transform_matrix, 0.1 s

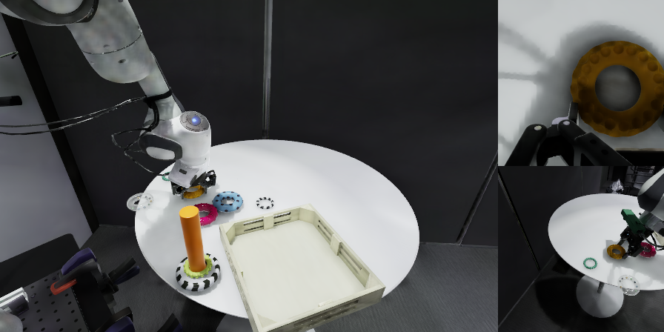R 553 180 10, 14 40 -91, 94 -34 0, 76. Camera 185 -484 536, 60 63 -49, 72 -69 0
matrix: 0.312 0.939 0.143 0.553 0.851 -0.344 0.398 0.180 0.422 -0.002 -0.906 0.010; gripper: 0.076

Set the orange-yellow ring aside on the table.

matrix: 0.311 0.940 0.141 0.551 0.852 -0.342 0.396 0.180 0.421 -0.003 -0.907 0.011; gripper: 0.063
